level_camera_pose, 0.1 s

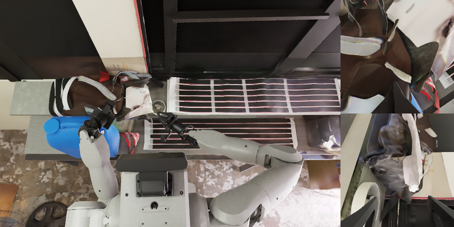R -55 1214 410, -82 8 57, -4 -100 8, 61. L -298 1134 404, 21 74 64, 82 23 -53, 0. Camera 1580, 0 94 33, 100 0 0
R486803353418508557496400508061 L426784351521574564582523447000

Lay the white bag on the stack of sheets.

R485801354417505555497400504062
